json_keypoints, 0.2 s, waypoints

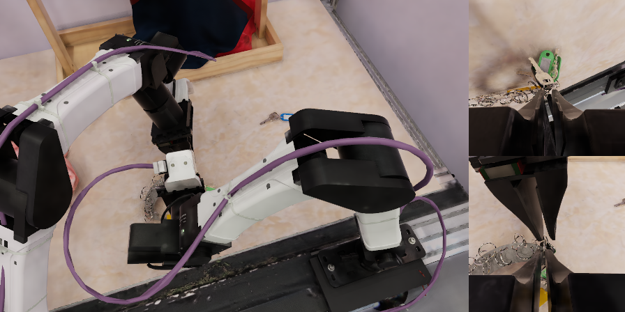R 235 -10 86, 97 -18 -18, -16 -98 9, 6. L 274 -18 89, -17 -29 -94, -25 -91 33, 11. Camera -118 3 724, 50 -15 -85, -30 -95 -1
{"right": {"points": [119.2, 10.7, 107.7, 237.4, 2.3, 84.4, 233.2, -23.2, 86.8]}, "left": {"points": [294.6, 17.0, 201.8, 270.4, -32.5, 94.0, 278.1, -4.1, 83.8]}}

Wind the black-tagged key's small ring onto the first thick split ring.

{"right": {"points": [119.3, 11.1, 106.4, 236.7, 0.1, 82.3, 233.5, -19.6, 84.1]}, "left": {"points": [275.9, 0.0, 214.5, 265.1, -28.2, 97.4, 270.2, 1.9, 93.7]}}
